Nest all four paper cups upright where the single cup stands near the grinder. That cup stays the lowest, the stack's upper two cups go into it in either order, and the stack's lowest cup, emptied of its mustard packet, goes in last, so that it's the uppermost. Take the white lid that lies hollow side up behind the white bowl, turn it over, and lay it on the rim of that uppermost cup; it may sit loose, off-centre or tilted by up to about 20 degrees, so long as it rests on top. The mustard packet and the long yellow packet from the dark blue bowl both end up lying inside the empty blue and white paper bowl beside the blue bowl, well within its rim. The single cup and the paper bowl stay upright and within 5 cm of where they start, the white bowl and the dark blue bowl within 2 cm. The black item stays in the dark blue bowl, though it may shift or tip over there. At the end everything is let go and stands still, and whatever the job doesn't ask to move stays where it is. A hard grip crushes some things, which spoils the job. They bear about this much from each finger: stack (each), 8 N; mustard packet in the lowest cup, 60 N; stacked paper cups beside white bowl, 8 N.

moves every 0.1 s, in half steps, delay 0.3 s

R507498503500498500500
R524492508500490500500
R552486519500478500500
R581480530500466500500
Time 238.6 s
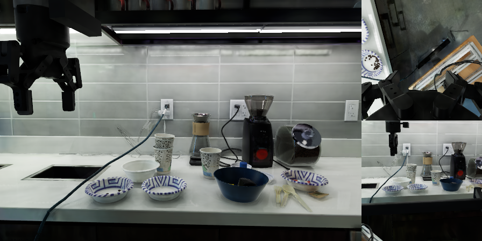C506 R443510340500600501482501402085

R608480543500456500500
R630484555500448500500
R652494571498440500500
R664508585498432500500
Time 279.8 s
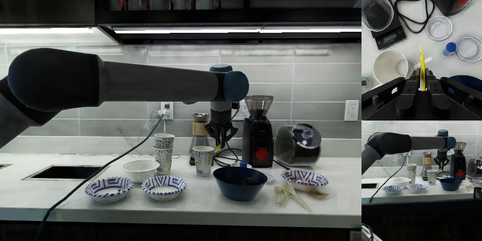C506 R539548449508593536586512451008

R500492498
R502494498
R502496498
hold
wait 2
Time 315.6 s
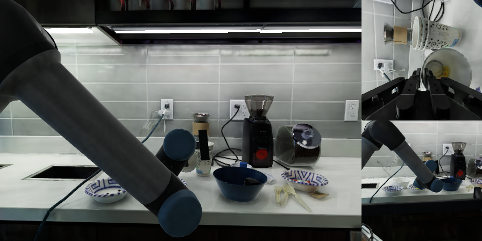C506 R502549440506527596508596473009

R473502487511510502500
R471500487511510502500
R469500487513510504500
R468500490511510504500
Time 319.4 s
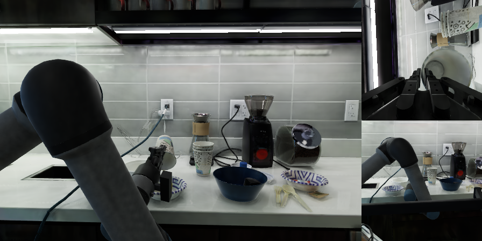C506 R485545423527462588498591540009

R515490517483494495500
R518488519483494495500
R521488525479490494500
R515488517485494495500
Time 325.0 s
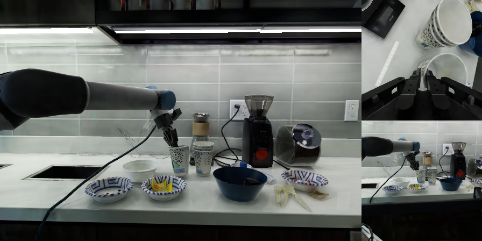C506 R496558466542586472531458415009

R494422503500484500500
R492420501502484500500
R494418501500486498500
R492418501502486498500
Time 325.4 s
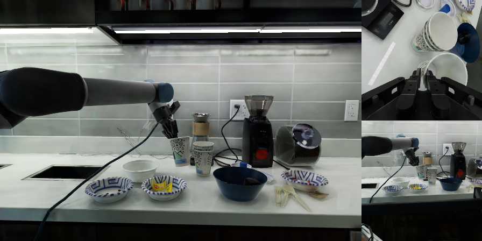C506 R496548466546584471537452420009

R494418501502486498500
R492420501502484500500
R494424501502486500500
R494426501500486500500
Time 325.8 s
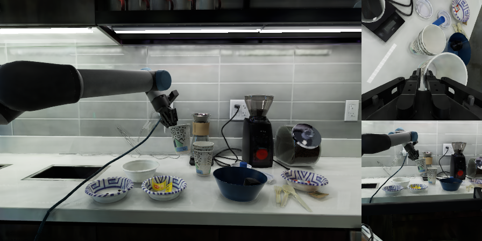C506 R496536466549584475543452424009

R496450501502492500500
R496470501
R496490499
R498488498
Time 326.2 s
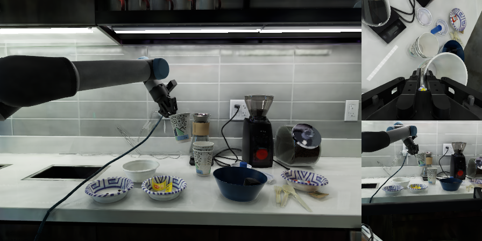C506 R495525466551584479550452428009

R498488498
R498488498
R498494498
R500496500
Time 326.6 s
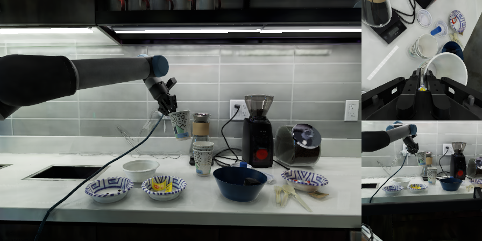C506 R495523466551584480551452428009

hold
hold
hold
hold
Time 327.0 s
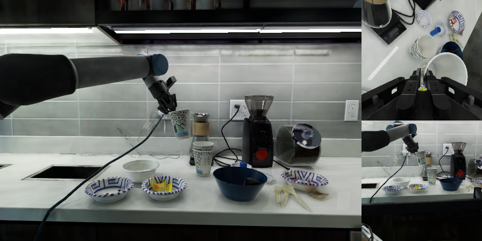C506 R494522466551584481551453428009

R513502502500490500500
R523502502500480502500
R527500501500476502500
R529498501500476502500
R531498502502474502500
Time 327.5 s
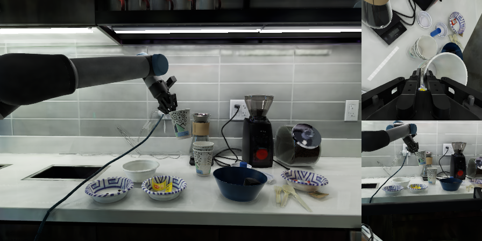C506 R495522467551584482553453429009

R529498501502476502500
R529496501502476502500
R531496500502476502500
R529496501502478502500
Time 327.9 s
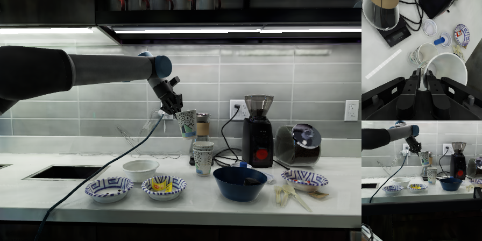C506 R500523467552585490563454437009

R529498501502478502500
R529496501502476502500
R529498501502476502500
R528500499500486500500
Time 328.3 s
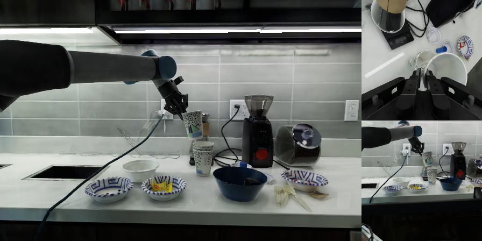C506 R505523468552586500573456448009

R530504498
R526504499
R520516498500500502500
R518526499503500506500
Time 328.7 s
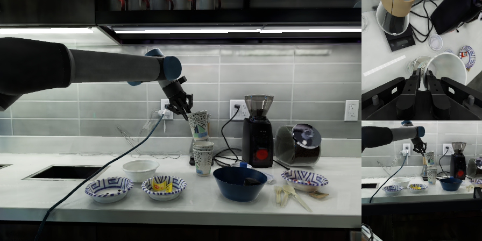C506 R510523468551586507579457456009

R516526497
R514528497503500506500
R507534497
R509540496501500506500
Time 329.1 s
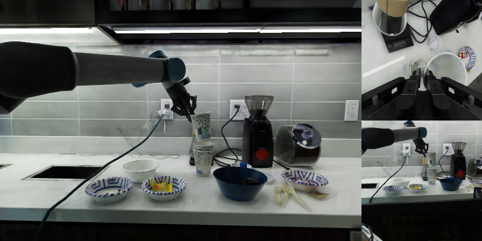C506 R513524468550586508580458456009

R507540497501500506500
R509536496503500507500
R506530497
R506528497
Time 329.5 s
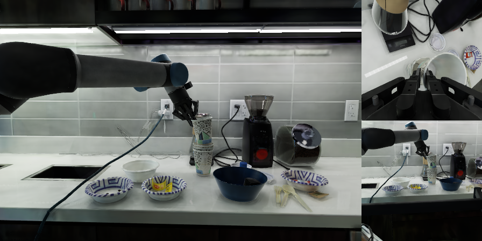C506 R515530468547588509581461455009

R506530497501500504500
R507536497503500506500
R507538497503500506500
R505538495503500506500
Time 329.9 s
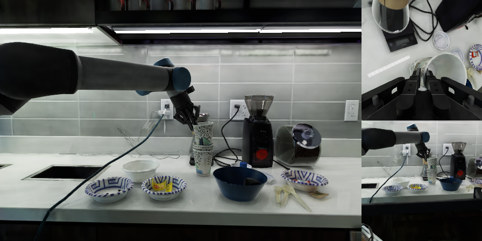C506 R515534468545589510582464455009

R504532497
R504530497
R504518499500502500513
R502514498498502500513
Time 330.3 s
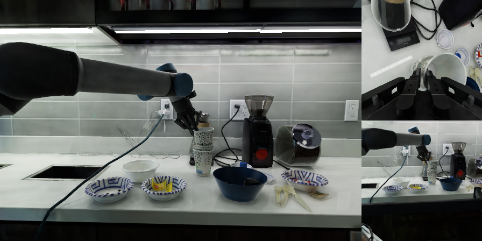C506 R516540467542590512583468454009

R502508498498500500513
R502508500
R500506502
R502504500
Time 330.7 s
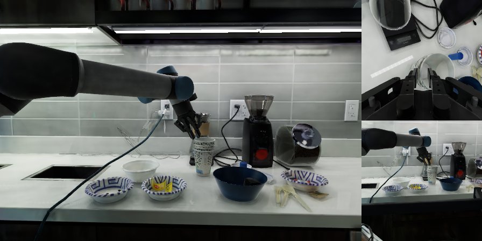C506 R516542467541590512583468454020

R500504500
hold
hold
hold
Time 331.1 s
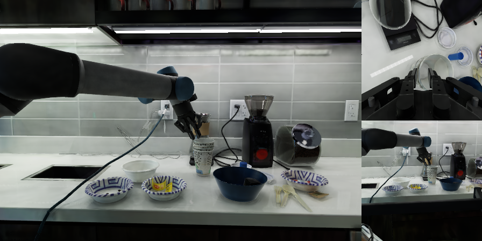C506 R516543467541590512583468454022

hold
R491480496
R480458493
R462426493506496501500
R449408497514490501500
R441404501523482502500
R443412502527478503500
R456430502525480503500
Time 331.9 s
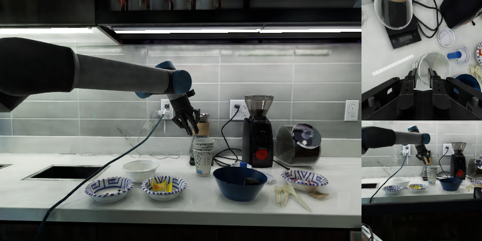C506 R512536466540590514584469455022

R465442500521484502500
R482466499512492500500
R491480498506496499500
R500490498
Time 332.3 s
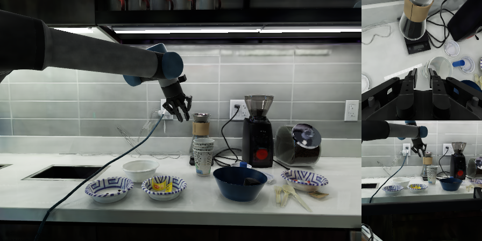C506 R503523467535588532590478462022

R500490498
R502490498
R502490498
R502492498
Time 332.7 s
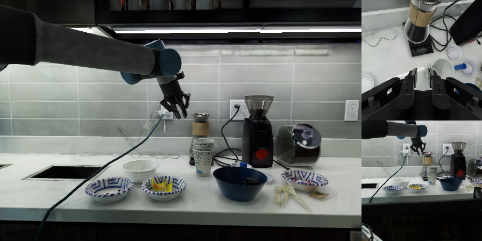C506 R501521467534587536591479463022

R500494498
R500494500
hold
hold
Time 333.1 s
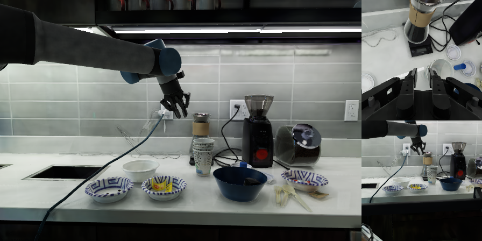C506 R501520467535587536591479463022

hold
hold
R498504500
R491506504498506502500
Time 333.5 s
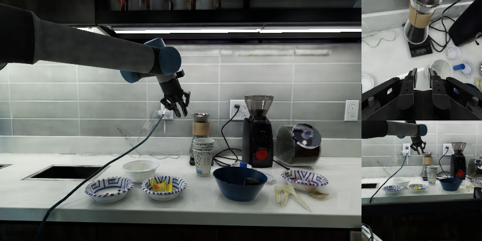C506 R501519467535587536591479463022

R479510508498512502500
R466512514499520504500
R455516519499524504500
R445516520499530504500
R435520522498534502500
R429522523498536502500
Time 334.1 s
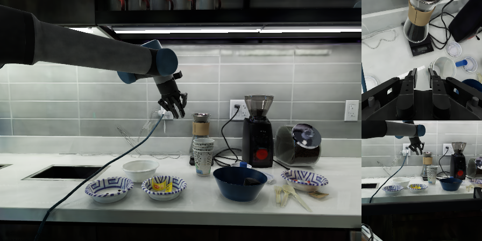C506 R499520467536587533588480458022

R421520525498540500500
R417520524500542498500
R413518522503544495500
R412514520505544493500
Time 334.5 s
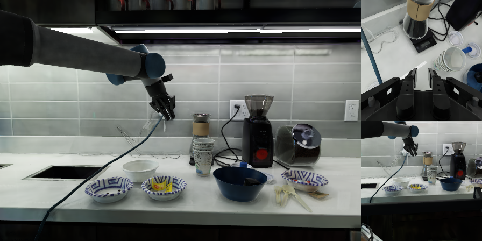C506 R487523471541588524576481438022

R410510519506544491500
R410506519508544488500
R410504517510542486500
R413502516512538486500
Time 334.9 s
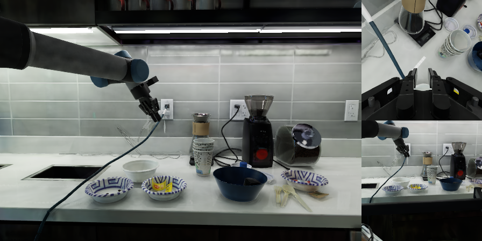C506 R472525475549586513556481419022

R415500514511534484500
R421500513513532483500
R427500510513528483500
R434500508514524485500
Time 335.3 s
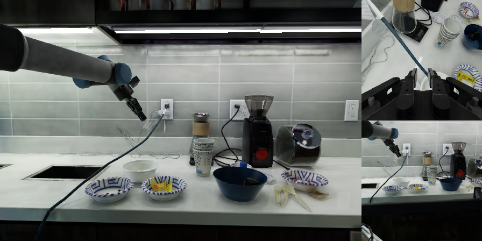C506 R457524478559581505532483407022

R442500507512520488500
R452496507510516490500
R464500505507512493500
R476502504503506495500
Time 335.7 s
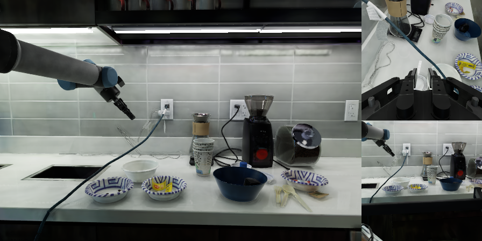C506 R445523479567574501514490401022

R487504505
R494504503
R496506503
R496506503
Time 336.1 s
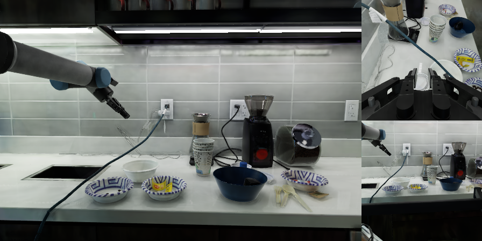C506 R439522480570571500506494400022

R496504503
R498504502
hold
hold
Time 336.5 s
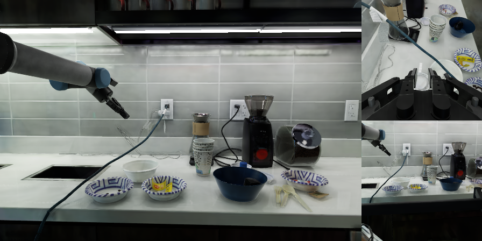C506 R439522480570571500506494400022

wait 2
R505520507499506496500
R516574521495516485500
R526642540488528470500
R528696552485532454500
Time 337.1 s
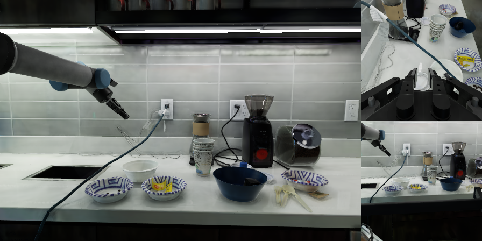C506 R439522480570571500506493400022

R520710553486530448500
R508686543491520451500
R499630529496510466500
R498562513499502484500
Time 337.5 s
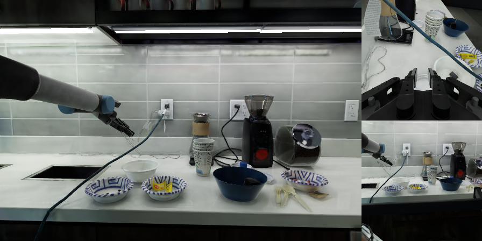C506 R443548487582555483488487402022

R499516504
hold
hold
hold
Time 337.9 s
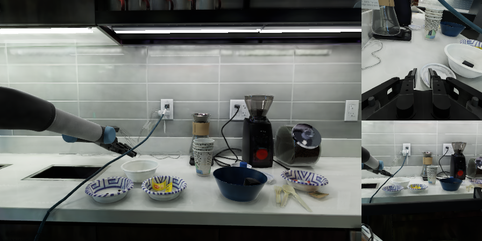C506 R443569492590537476479488403022

hold
R509508496
R517514493
R525520491
R525522491
R525524491
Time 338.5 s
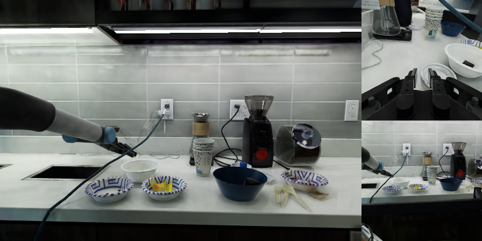C506 R444569492590537476479488403022

R521522490
R521522492
R519522492
R521522492
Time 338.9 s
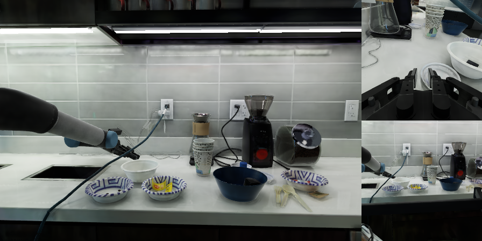C506 R447573491590538477480488403022

R519522492
R515516493
R509510496
R505504495
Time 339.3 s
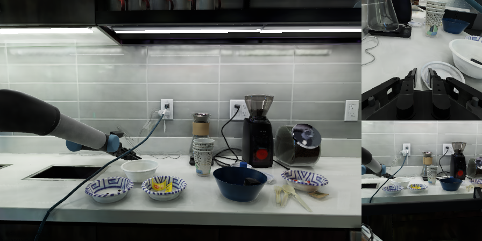C506 R450576490590538477480488403022

R506502497
R506502497498502500478
R506500497498500500478
R506500497500500498478
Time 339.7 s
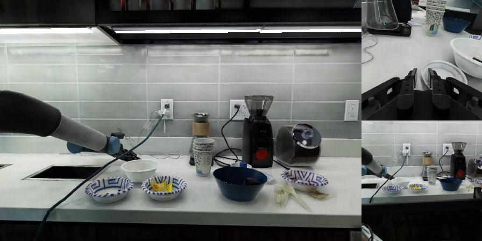C506 R450577490590538477480488403022

R504500499500500500491
R502500500500502500491
R500502500500500500491
hold
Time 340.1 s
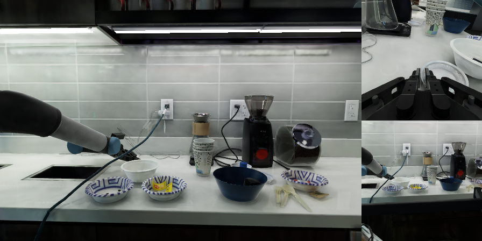C506 R451577489590537477480488403009

hold
hold
hold
R498498511
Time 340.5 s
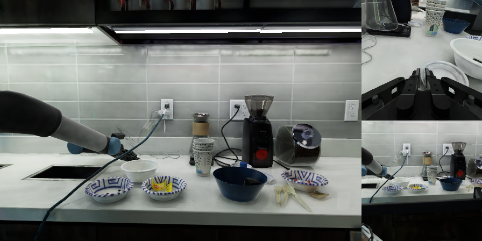C506 R451577489590537477480488403009

R496494521
R493492530
R493492528
R493494520
